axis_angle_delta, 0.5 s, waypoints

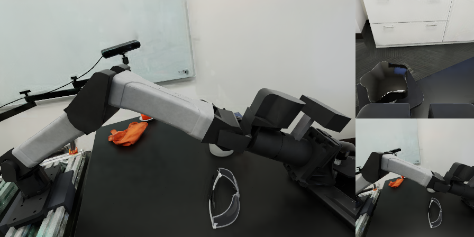R 621 -334 25, 80 -42 -43, -47 -88 0, 0. Camera 277 -488 335, 27 87 -41, 92 -36 -16

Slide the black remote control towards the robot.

position: -1.9 -2.0 -0.7; rotation: 0.05 0.18 -0.98 2.5
